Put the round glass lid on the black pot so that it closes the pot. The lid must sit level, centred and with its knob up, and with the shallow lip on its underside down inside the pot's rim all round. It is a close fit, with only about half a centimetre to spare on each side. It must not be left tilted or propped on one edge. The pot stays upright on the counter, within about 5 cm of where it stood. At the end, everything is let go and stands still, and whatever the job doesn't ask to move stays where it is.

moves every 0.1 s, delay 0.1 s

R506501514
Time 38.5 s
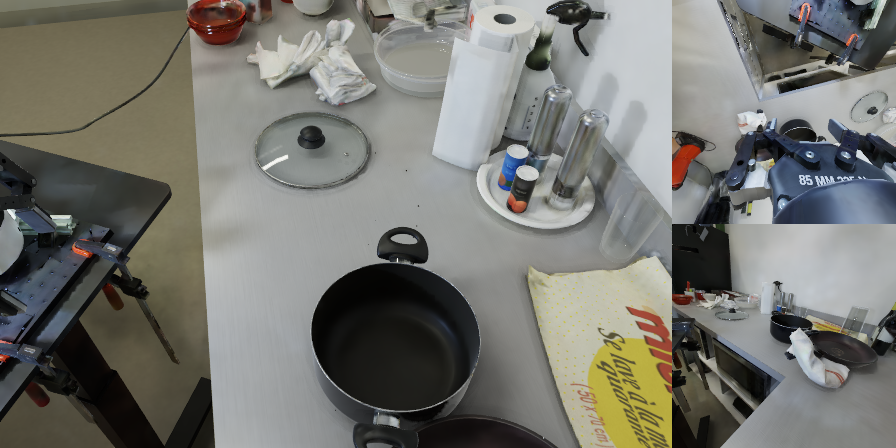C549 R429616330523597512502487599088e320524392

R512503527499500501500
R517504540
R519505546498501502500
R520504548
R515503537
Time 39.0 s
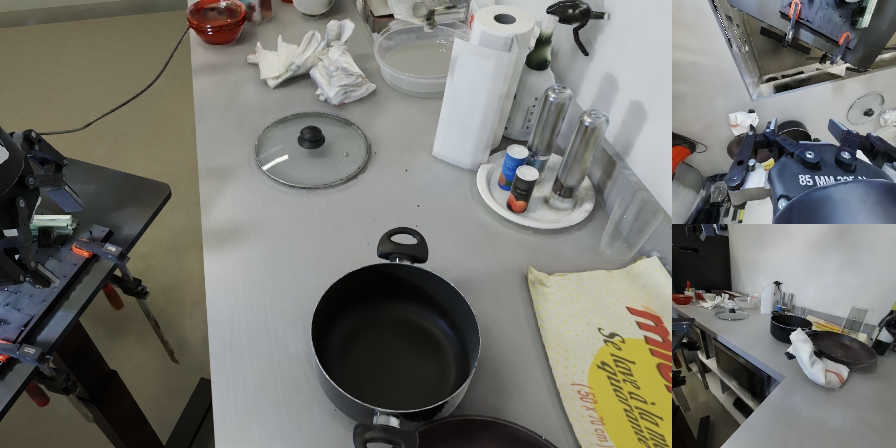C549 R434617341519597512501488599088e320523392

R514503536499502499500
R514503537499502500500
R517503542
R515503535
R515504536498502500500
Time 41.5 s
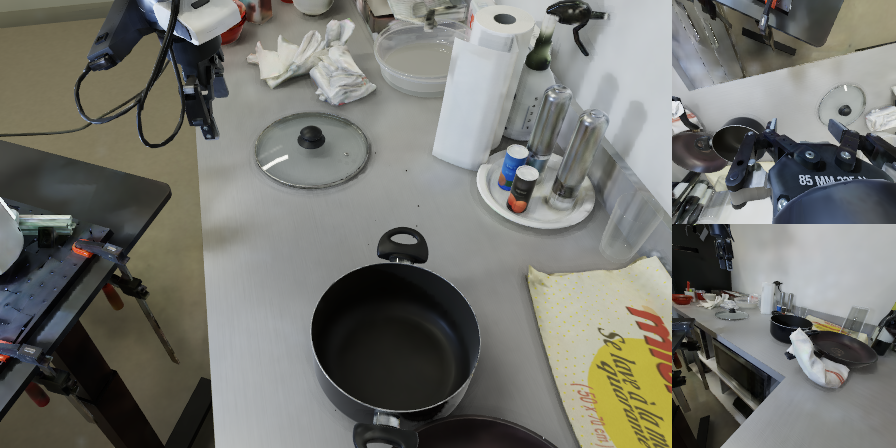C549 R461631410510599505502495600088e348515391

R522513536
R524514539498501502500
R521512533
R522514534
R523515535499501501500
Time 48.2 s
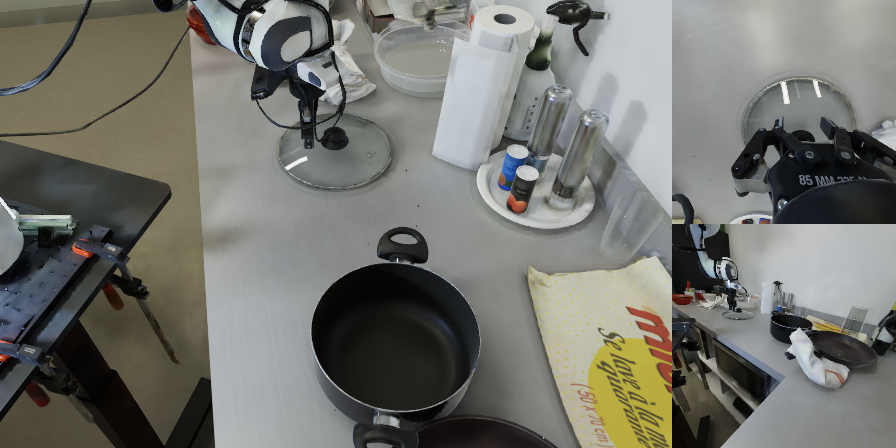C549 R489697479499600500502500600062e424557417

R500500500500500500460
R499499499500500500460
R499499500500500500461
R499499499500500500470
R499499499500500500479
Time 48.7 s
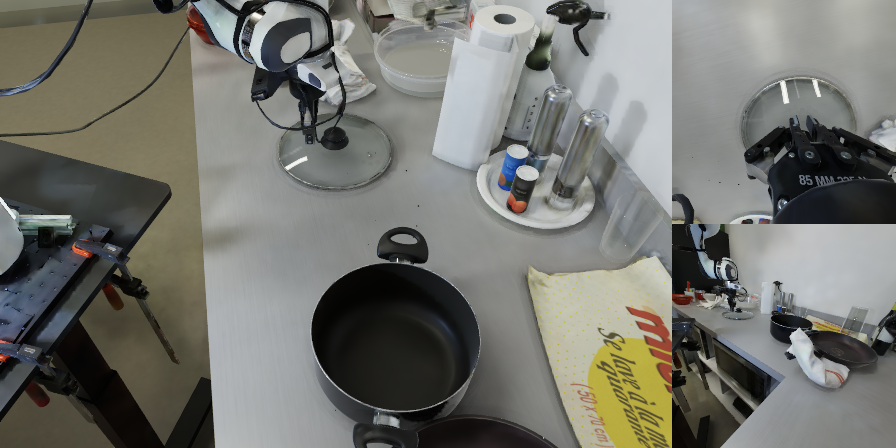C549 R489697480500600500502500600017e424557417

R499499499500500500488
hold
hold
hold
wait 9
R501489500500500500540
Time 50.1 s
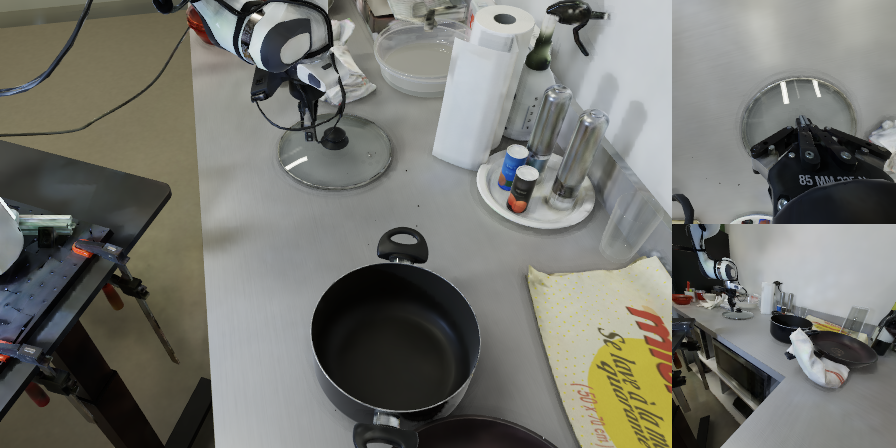C549 R489697480500600500502500600000e424557417

R503480499500500500540
R507474499500500500540
R510471497499500501540
R515477495499500502540
R519484495499500503540
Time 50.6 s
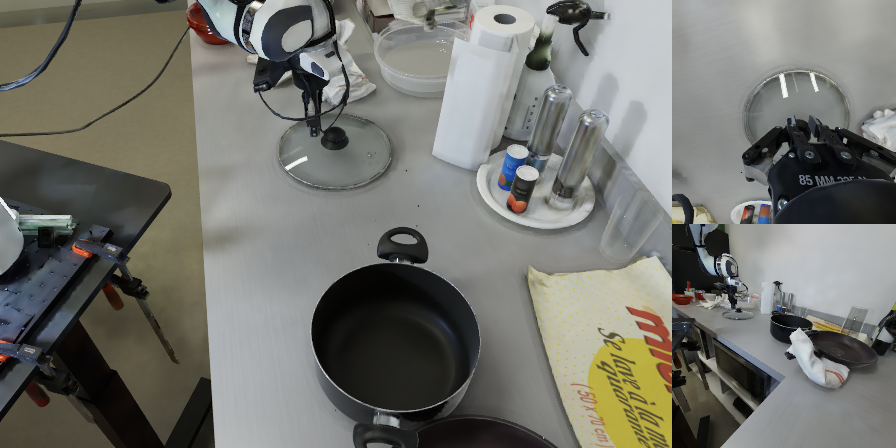C549 R492691480503600500503500600033e422554416

R522497497500499504540
R522508499500499504540
R517513502500499504534
R512520504501499504525
R509522505501499504516
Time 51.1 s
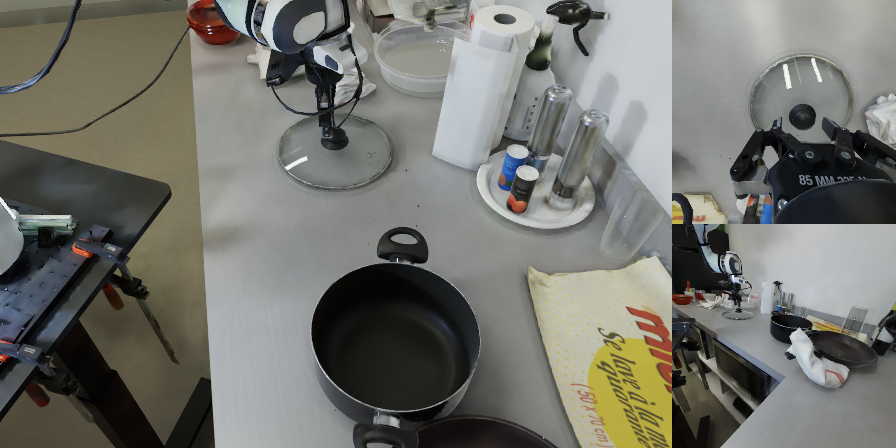C549 R499688477503600499503501600076e423554415

R507522505501499504508
R507520505501499504500
R507518505501499503500
R506516505501499503500
R505515505501498503500
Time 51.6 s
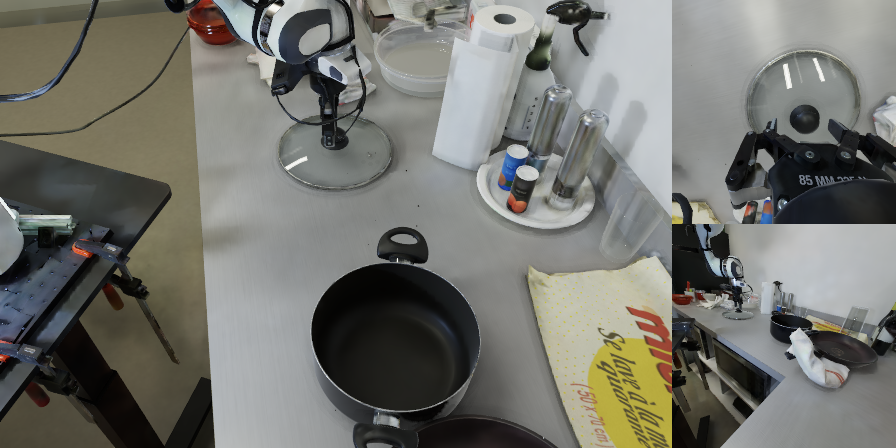C549 R500693477502600499504501600088e425558416

R505514506501498503500
R504512506
R504511506
R504509505
R504508505
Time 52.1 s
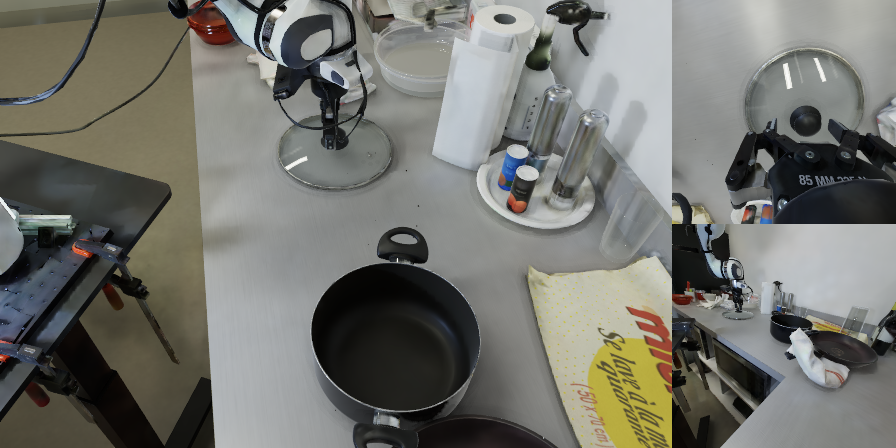C549 R500695477501600499503501600088e426560416

R504508505
R503508505501499502460
R503507504500499502460
R501506503500500502460
R500503502500500501460
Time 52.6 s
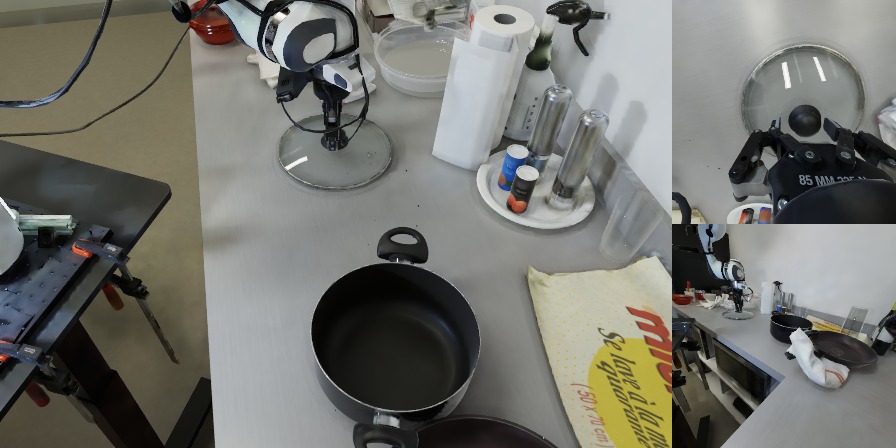C549 R501697478500600500502500600072e427562416

R499500502500500501460
R499498501499500500460
R498499498499500500460
R498499498499500500460
R498499498499500500460
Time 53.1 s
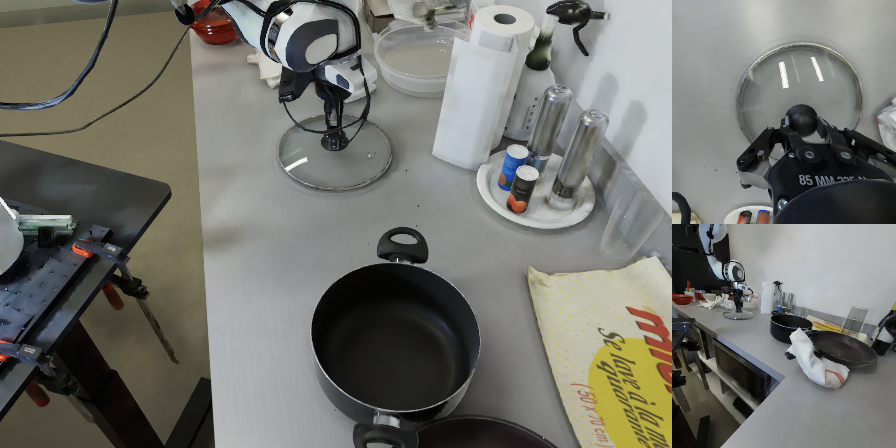C549 R502697479500600501502499600048e427563417

R498499498
R498499498
R498499498
R498499498
R498499498
R498499498
R499499498
R499499498
R499499498
R499499498
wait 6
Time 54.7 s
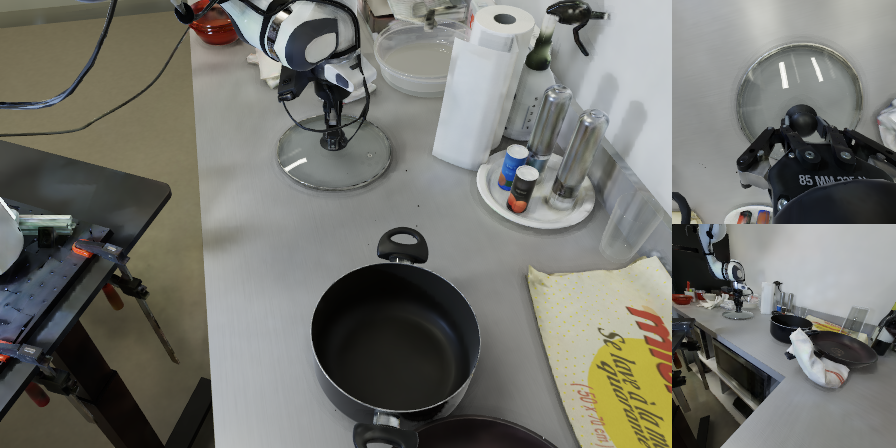C549 R501697479499600500502500600048e427563417

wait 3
R502500501
R502500501
R502488500
R502476498
R504457490
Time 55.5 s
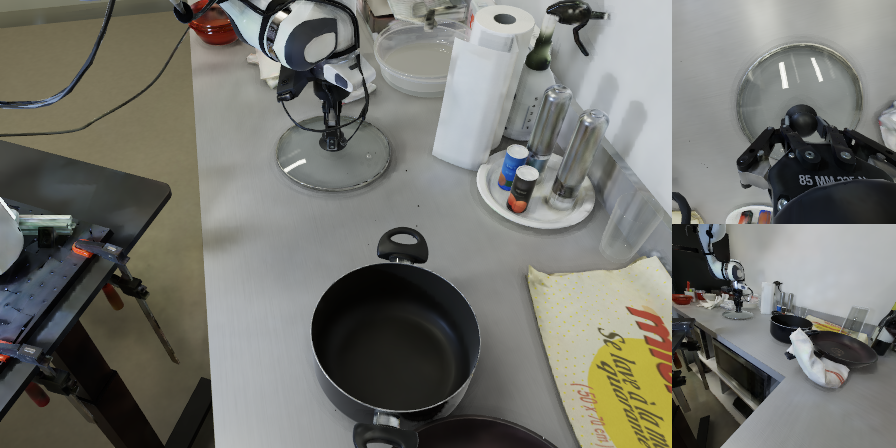C549 R501697478499600499502501600048e427562417

R506440483
R508431469
R508429458
R505441455504499501490
R502453457504499502490
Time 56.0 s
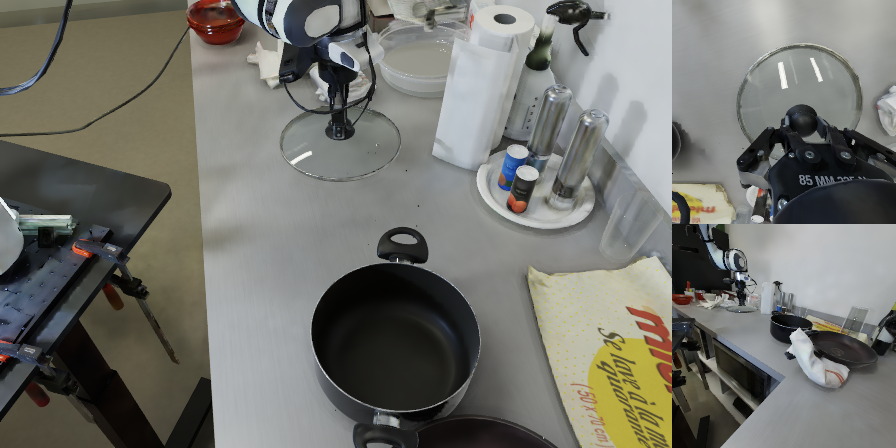C549 R505680467501600496504504600048e422551411

R501463462505498502490
R499474478505498502490
R500477480505498502490
R502478478505498501490
R505476473505498501490
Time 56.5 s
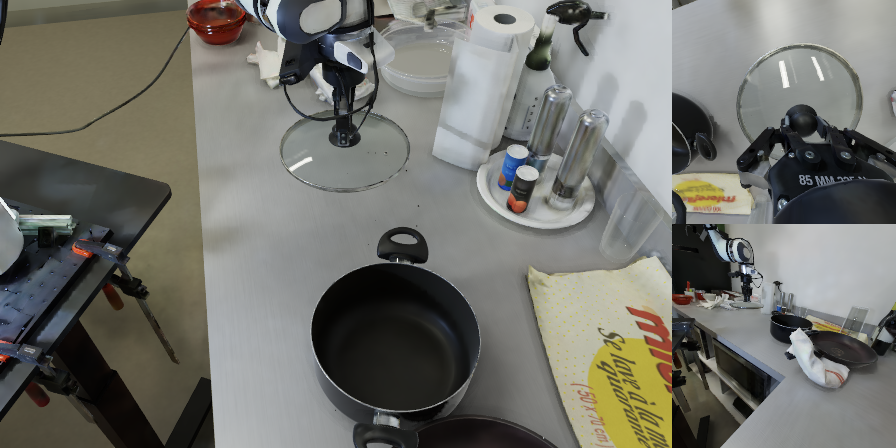C549 R506671450500600496504504600048e418542403

R506478480505498500490
R507478477505498500490
R508479474505498500490
R509479470505498500490
R509481478505498500490
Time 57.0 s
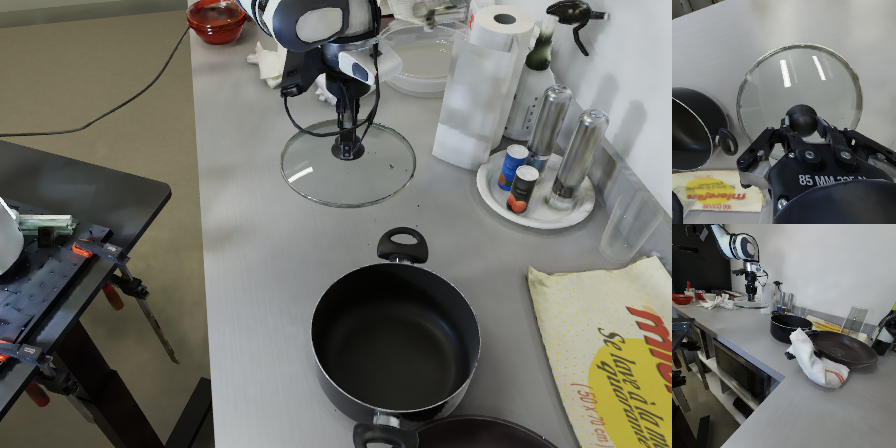C549 R508667437499600496504504600048e416539398

R510482475504498500490
R510482473504498500490
R511482468504498499490
R510484476505498499490
R511484474505498499490
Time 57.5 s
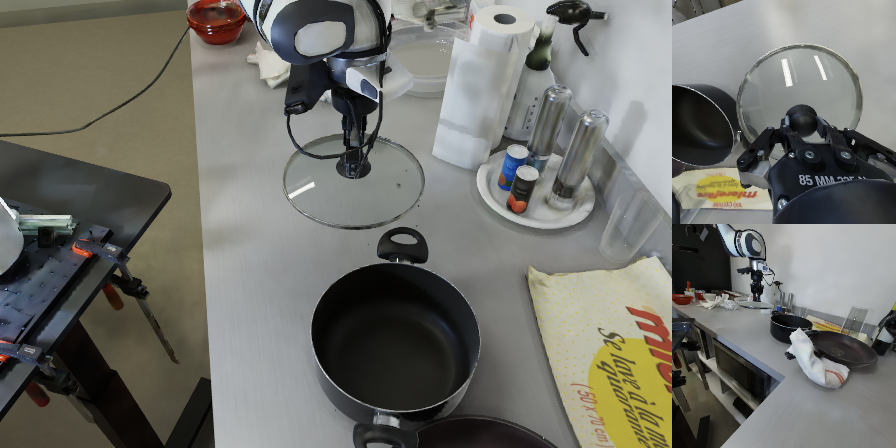C549 R510665422499600496504504600048e415537392

R512485472505498499490
R514485468504498499490
R513485476504498499490
R513486474504498499490
R514486473504498499490
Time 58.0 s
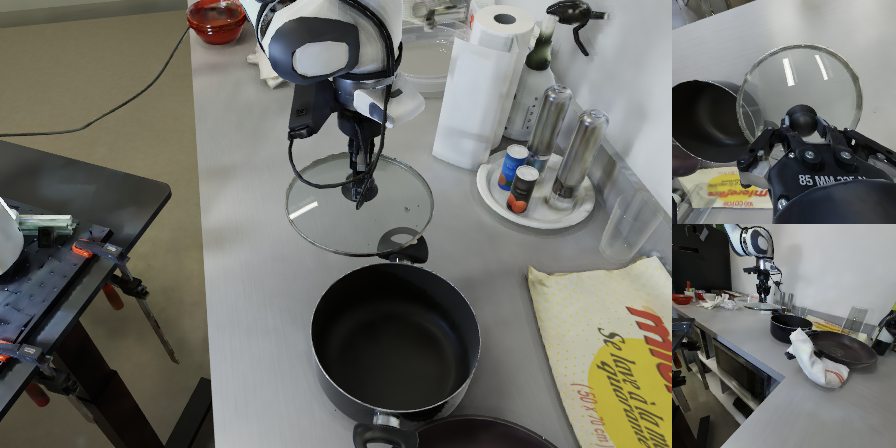C549 R512664408498600496504504600048e414536388

R516486468504498498490
R515486476505498498490
R516486474505498498490
R518487472505498498490
R520487466504498498490
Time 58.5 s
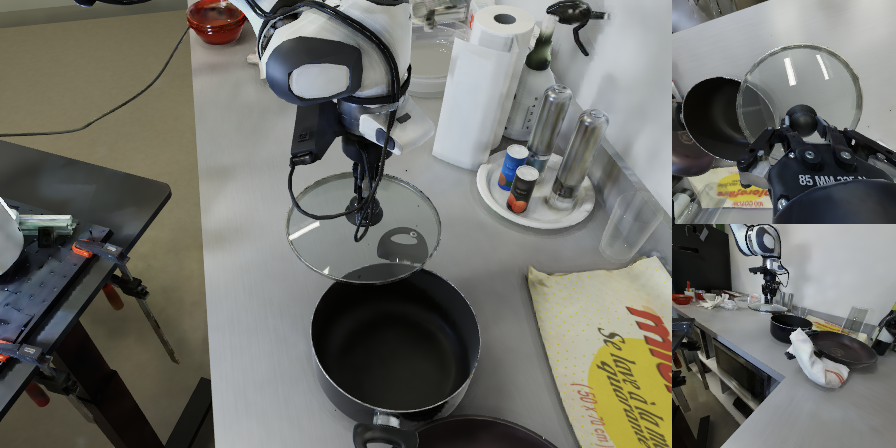C549 R513663394498600496504504600048e414535384

R520487475504498498490
R521489473504498498490
R522490472504498498490
R523492467505498498490
R523493475505498498490
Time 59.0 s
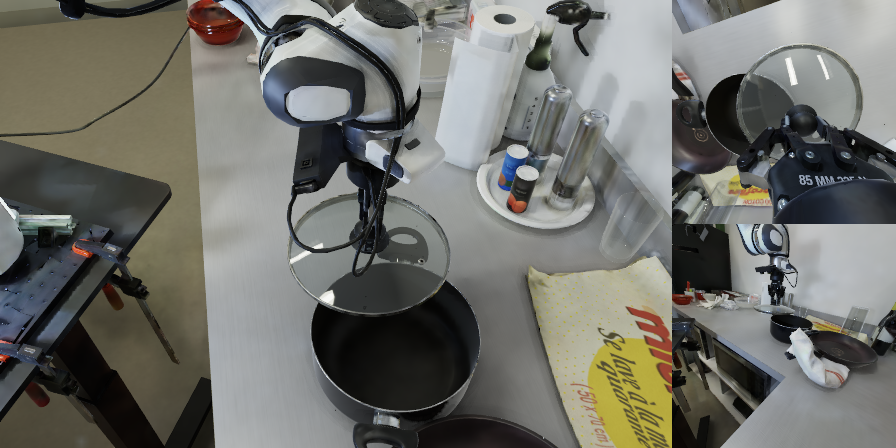C549 R515662380498600496504504600048e414536380

R525496473505498498490
R526498471504498498490
R527498468504497498490
R526498474505498498490
R526498477505498498490
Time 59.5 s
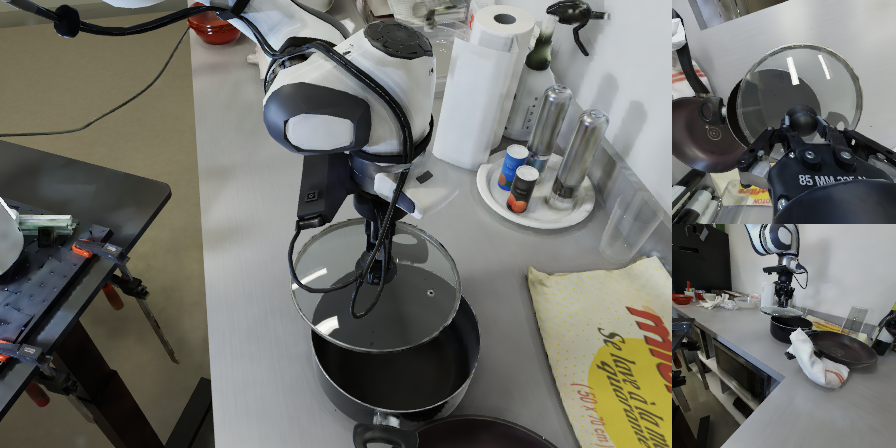C549 R517662366498600496504504600048e415537376

R525498481505498498490
R525498485504498498490
R524498487504498498490
R523498490504497497490
R523498493505497497490
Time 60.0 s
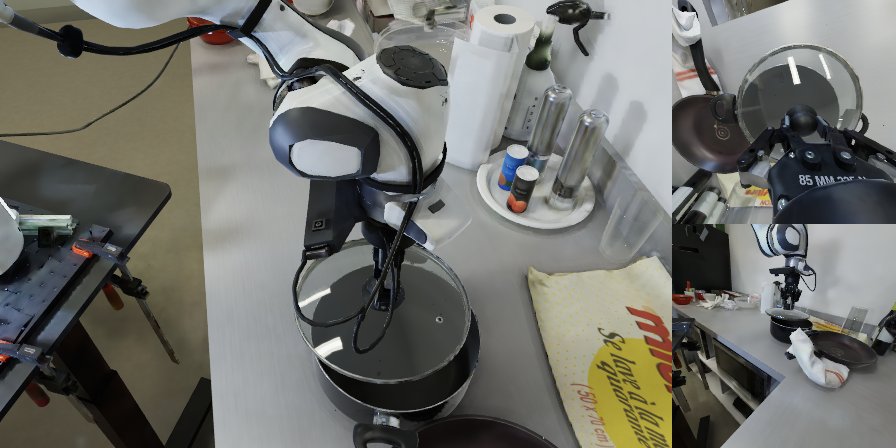C549 R519663357497600496504504600048e416540372

R522497494505498497490
R522497494505498497490
R521497495504498497490
R521497495504498498490
R520496497504498498490
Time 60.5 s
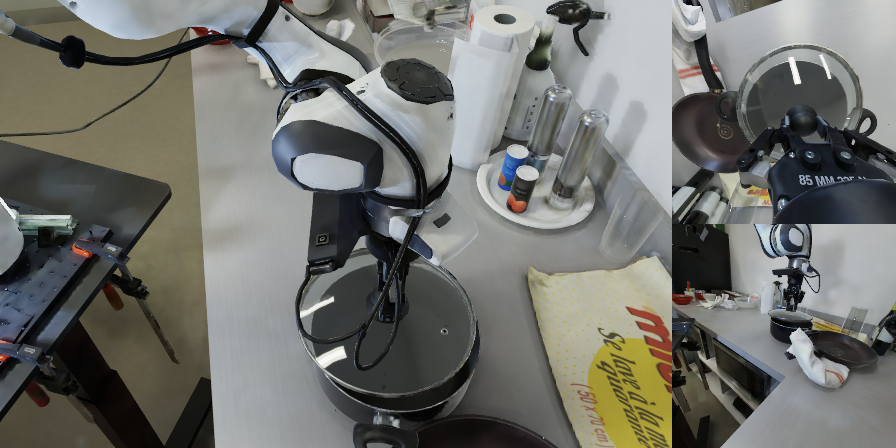C549 R520663353497600497504504600048e417541371

R520496500504498497490
R519496502504498497490
R519496503504498497490
R519495503504498497490
R519495503504498497490
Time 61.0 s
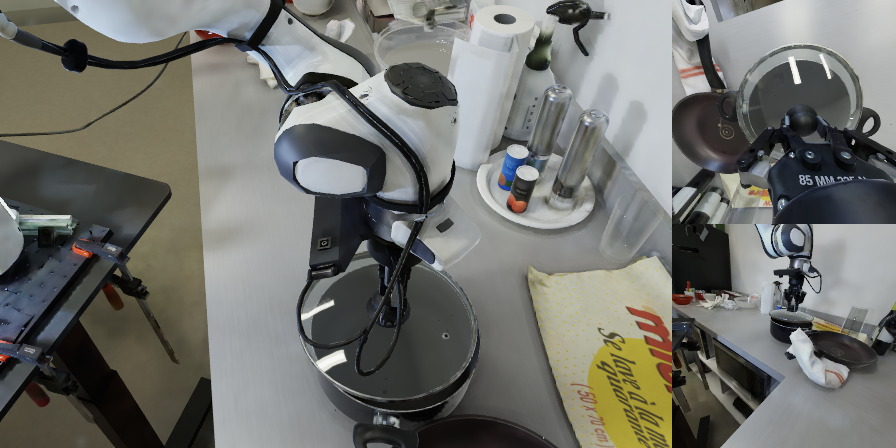C549 R520664352497600497504503600048e418542370

R517496503504498497490
R512497502503499498490
R507498502
R503499502
hold
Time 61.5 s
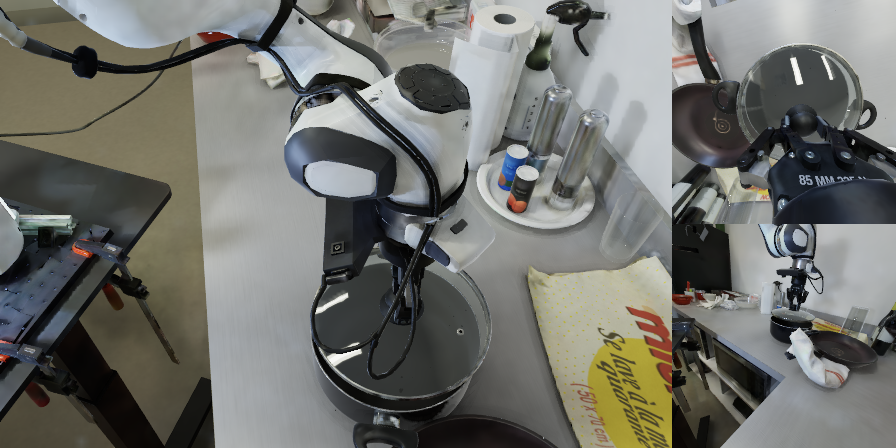C549 R525663352500600500502500600048e419544369

hold
hold
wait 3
R497504499
R496508499
R495511498
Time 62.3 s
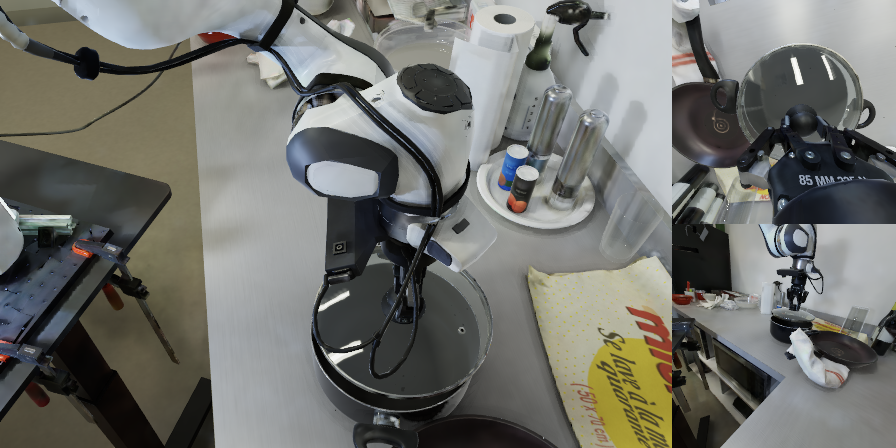C549 R525663352500600500502500600048e419544369

R495513498
R496513498
R497512498
R499512498
R500510498
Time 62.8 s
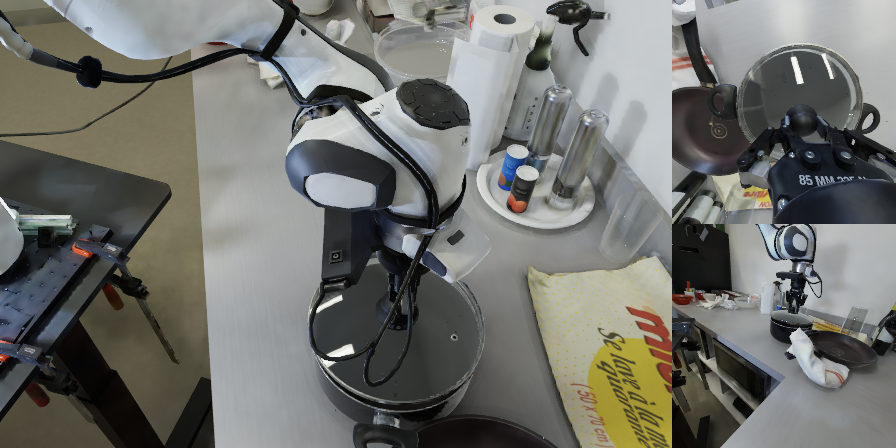C549 R523666352498600501503499600048e420545369

R501507498
R501505498
R501503498
R501502498
R500502498
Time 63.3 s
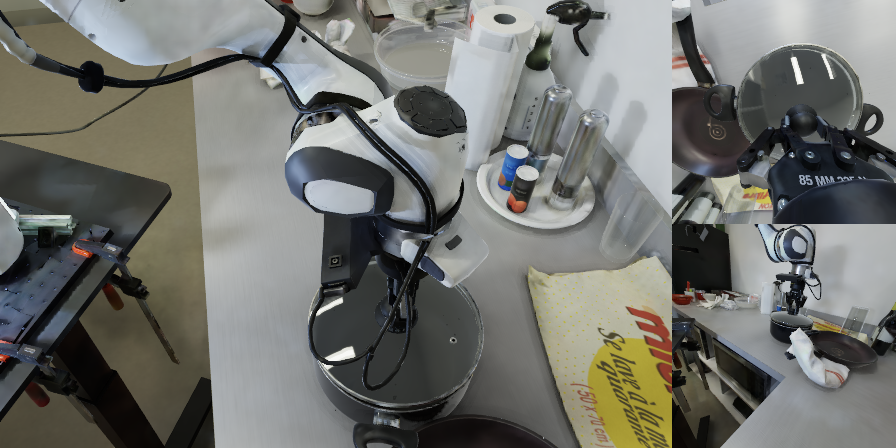C549 R524668352498600501503499600048e421546368

R499501498
R498500498
R499498498
R499497499
R499497500
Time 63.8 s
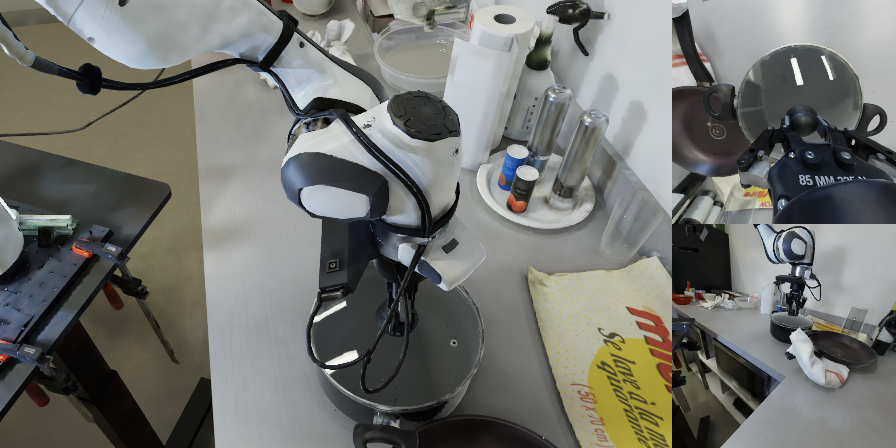C549 R524669352500600501503499600048e421546368

R499497501
R499497501
R499498501
hold
hold
hold
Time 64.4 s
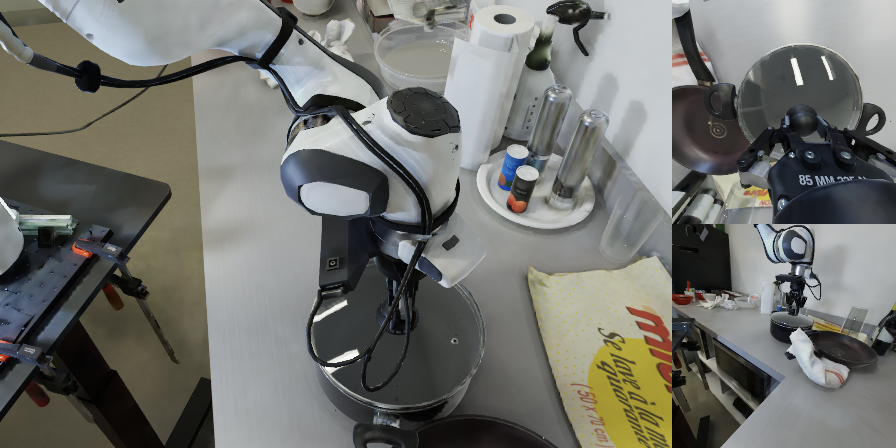C549 R524669352500600501502499600048e420545369

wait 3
R500503499
R500506500
R500508500
R501510500
R502511500
R504513499
R505511499
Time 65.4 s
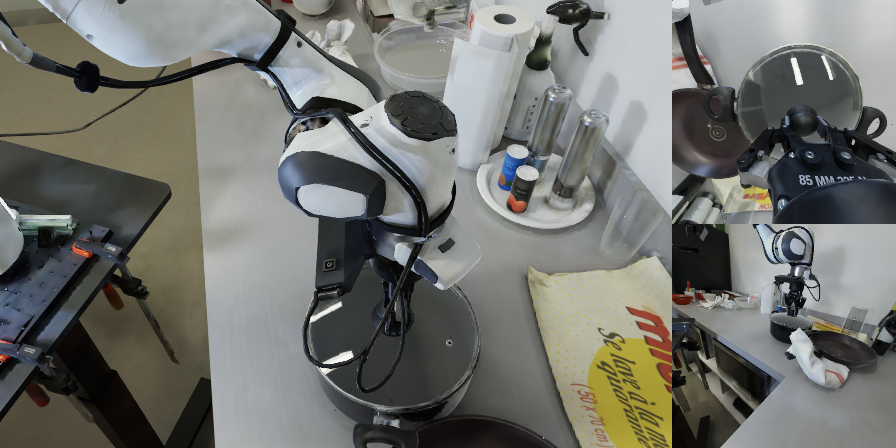C549 R522670352499600500502500600048e420545369

R506510499
R506510499
R506510499
R506510499
R505510499
R504508499
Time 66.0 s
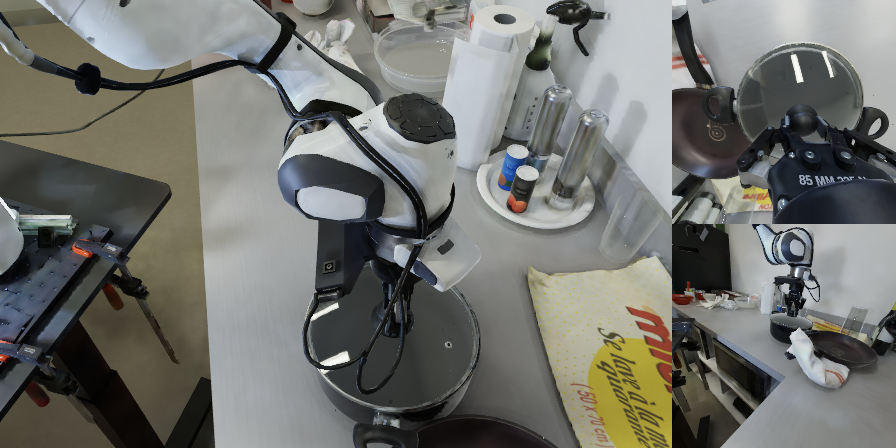C549 R522671352500600500502500600048e421546369

R503505499
R503503500
R502503500
R502503500
R501503500
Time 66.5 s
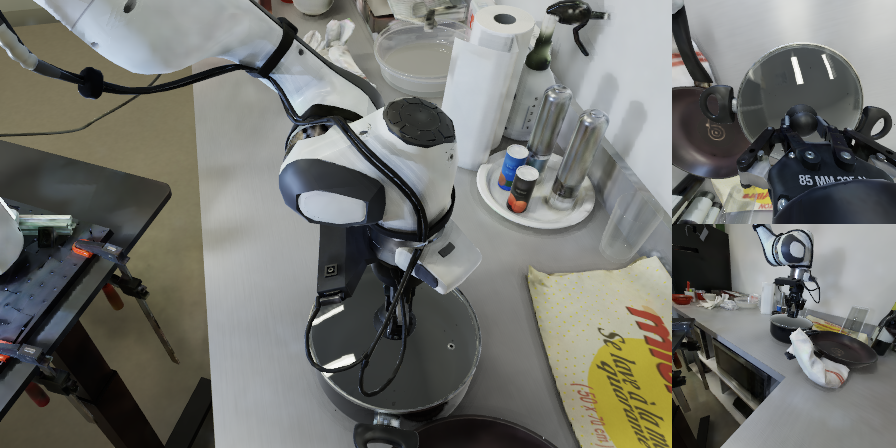C549 R523672352500600500502500600048e421546369

R501503500
R500503500
R499503500
R498503500
R498503500
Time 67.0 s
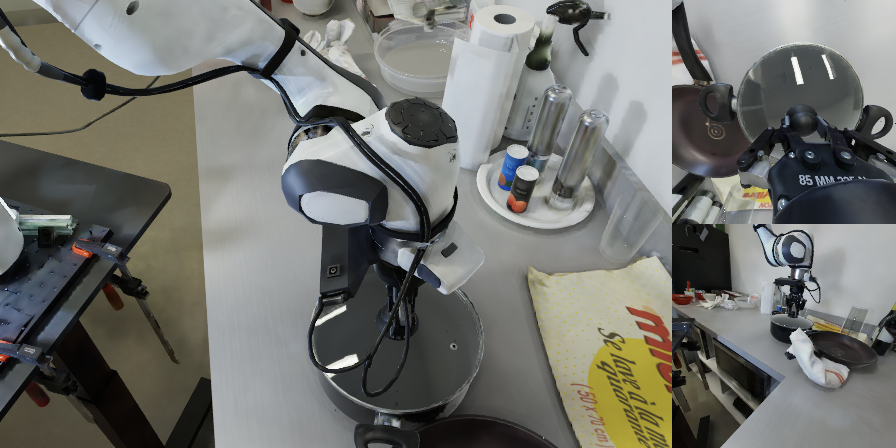C549 R524672352501600500502500600048e422547369

R498501500500500501540
R498500500500500501540
R498500500500500501540
R497499501500500501533
R497484501500500501524
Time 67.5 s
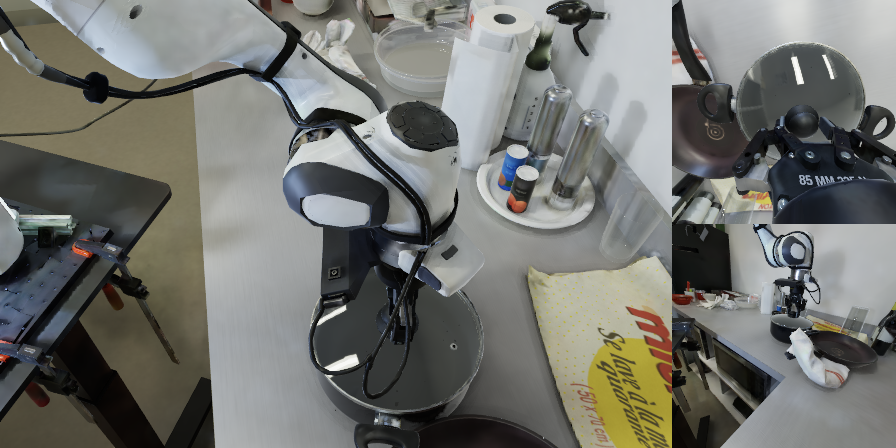C549 R524673352500600500502500600068e422547368

R497470501500500501515
R496449501500500501507
R493432502
R490418503
R488412505
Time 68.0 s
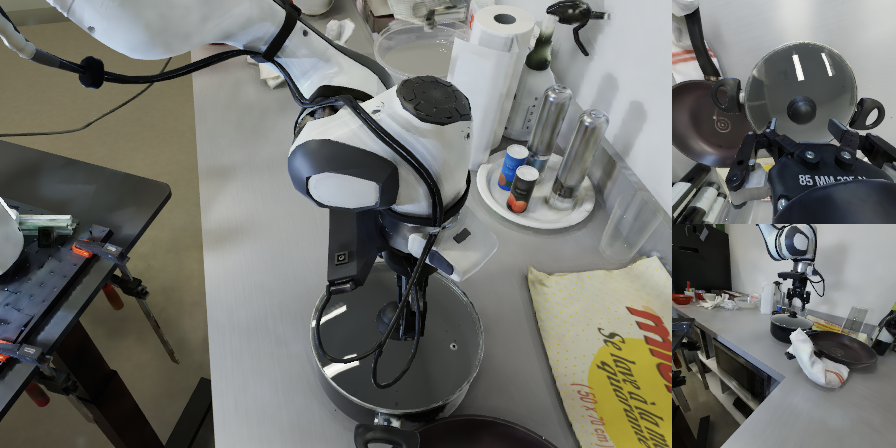C549 R527662350501600499502501600088e420545369

R487434507
R487460509503500502500
R487483509503500502500
R489496509503500502500
R489499509503500502500
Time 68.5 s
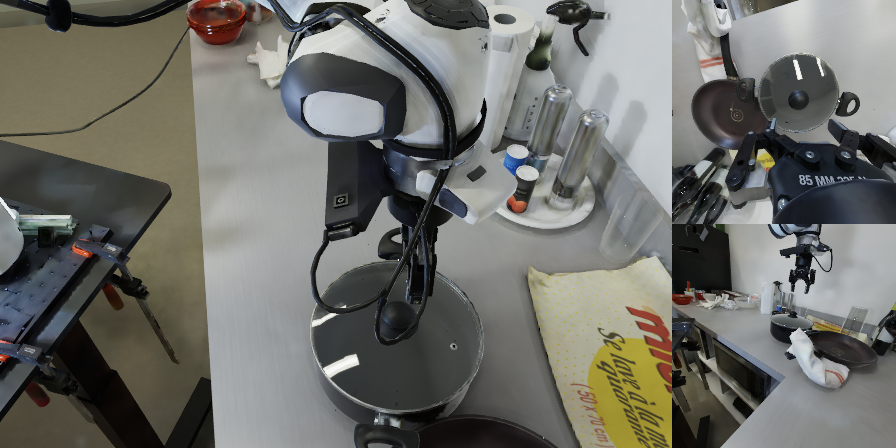C549 R526643350501600497503503600088e414537371

R490498509503500501500
R491497507503499501500
R493496505
R494495503
R495495501
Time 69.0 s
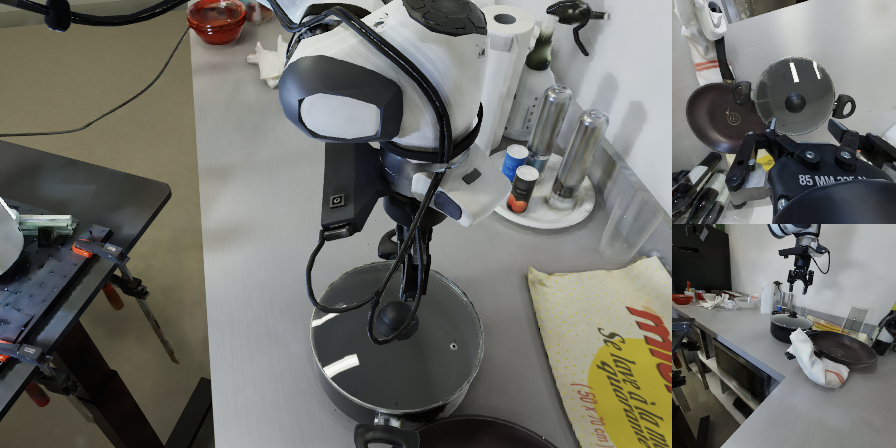C549 R524644351499600500503500600088e413537372

R497496500
R498498500
hold
hold
R501502499
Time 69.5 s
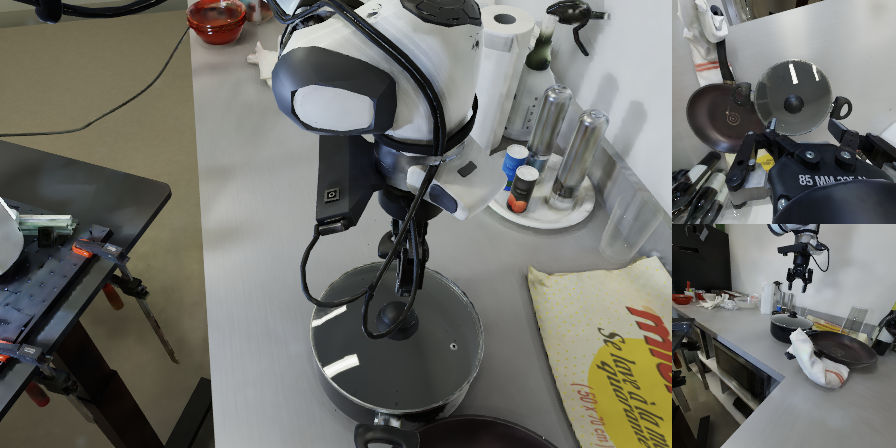C549 R523643352499600500502500600088e412536372

R502501499
R502501499
R502501499
R502501500
R502501500
R502501500
R502501499
R502501499
R502501499
R502501499
R502501499
R502501499
R502501499
R502501500
R502501500
R503500500
R503500500
R502500500
hold
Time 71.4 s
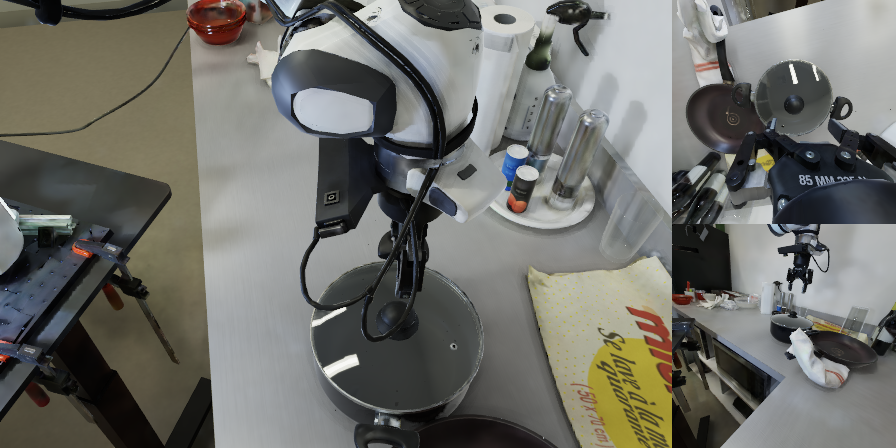C549 R523643352499600500502500600088e412536372

hold
hold
hold
hold
hold
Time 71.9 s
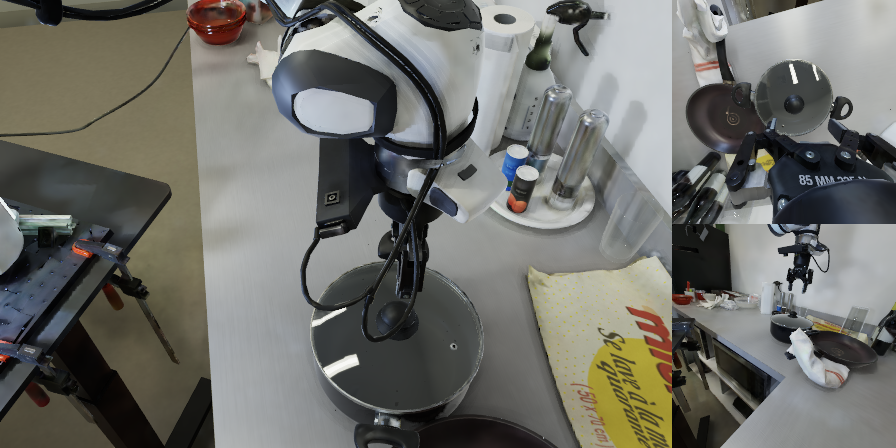C549 R523643352499600500502500600088e412536372

done
